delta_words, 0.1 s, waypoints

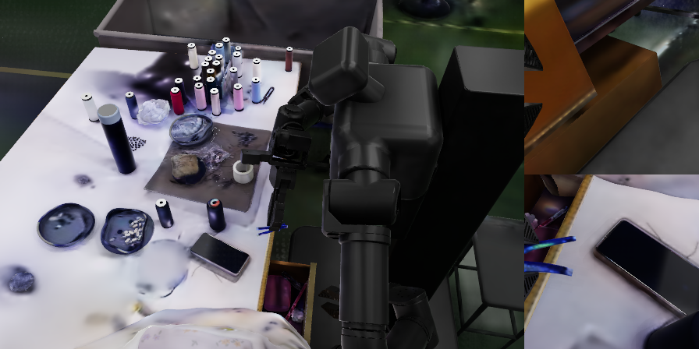R 31 1023 685, -16 85 -51, -16 48 86, 26. L 185 1208 547, -55 67 50, 26 71 -66, 30. Camera 1325, 0 76 65, 100 0 0

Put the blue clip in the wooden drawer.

R right 23 down 19 near 59 ccw 6 tipright 2 close 26 L right 0 tipaway 0 open 1
